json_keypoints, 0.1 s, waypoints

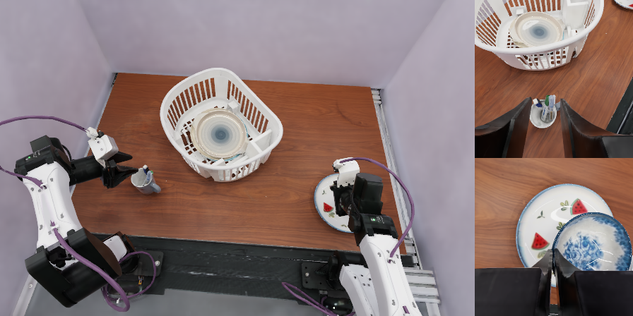R 217 -317 94, 70 2 -72, 20 -96 17, 5. L 225 293 224, 59 -73 -34, -80 -59 -11, 40. Camera -122 -12 906, 49 2 -87, 7 -100 1
{"right": {"points": [133.2, -318.7, 179.9, 214.2, -304.7, 91.6, 219.1, -328.8, 95.9]}, "left": {"points": [154.6, 381.3, 265.4, 200.9, 275.5, 221.0, 249.0, 311.1, 227.3]}}

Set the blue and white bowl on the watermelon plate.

{"right": {"points": [141.5, -321.0, 164.3, 225.0, -302.4, 79.5, 230.2, -321.4, 82.8]}, "left": {"points": [154.1, 381.0, 264.7, 201.0, 275.6, 220.1, 248.6, 311.0, 226.4]}}
